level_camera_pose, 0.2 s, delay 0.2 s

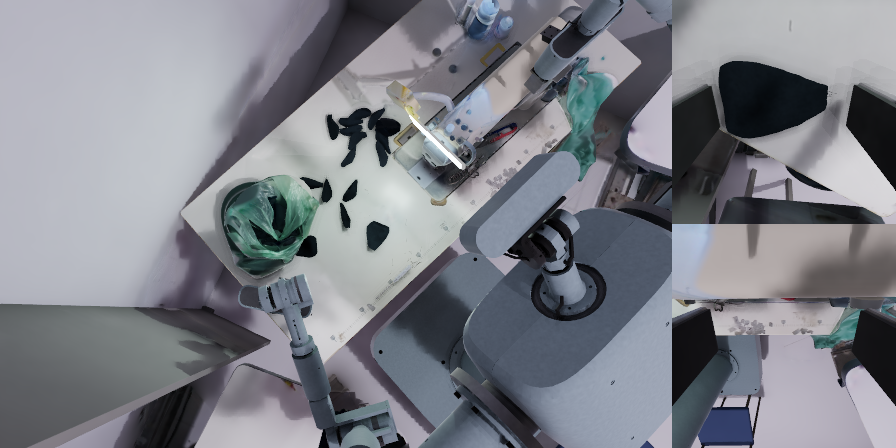R 438 1000 490, 1 100 1, 74 -1 67, 88. L -128 1290 20, 1 100 -1, 98 -1 -19, 83. Camera 1312, 0 99 17, 100 0 0
R610750373501600501574499567088 L468823255501600499598499481083

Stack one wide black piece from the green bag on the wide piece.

L467823255501600499598498481084
